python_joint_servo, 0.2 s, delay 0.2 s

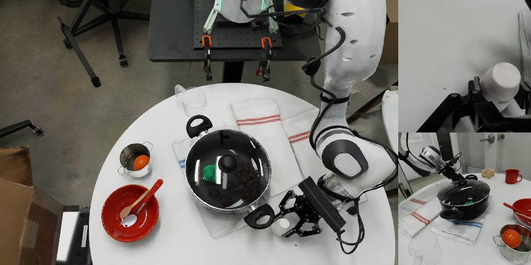R joints 26 72 -14 -72 -56 136 -52, 736 72 31, 38 -67 -64, -87 -50 1, 39. Camera 894 -162 947, -45 1 -89, 2 100 0
arm.servo_j([0.462, 1.254, -0.247, -1.251, -0.983, 2.366, -0.914])
arm.gripper.move(0.039)

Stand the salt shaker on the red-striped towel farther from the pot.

arm.servo_j([0.515, 1.225, -0.233, -1.263, -0.949, 2.316, -0.914])
arm.gripper.move(0.001)
